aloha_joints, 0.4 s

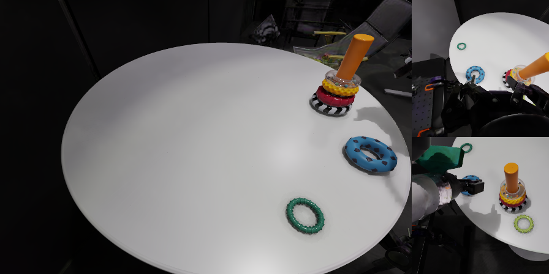R joints 17 -5 -36 -150 56 127 45, 422 1 141, 20 67 -72, 96 -28 1, 88. Camera 282 515 359, 63 -28 -72, -42 -91 -1
[0.289, -0.087, -0.632, -2.614, 0.974, 2.209, 0.786, 1.00]

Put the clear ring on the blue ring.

[0.047, 0.569, -0.591, -2.057, 1.278, 1.655, 0.538, 1.00]
